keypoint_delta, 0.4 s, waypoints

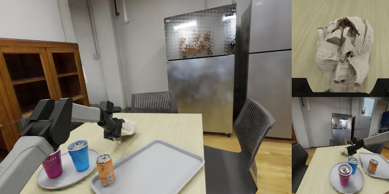R -204 403 757, 11 67 73, 99 0 -15, 38. Camera 453, -3 23 97, 99 11 0

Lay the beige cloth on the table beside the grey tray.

R498516504471502506541502490
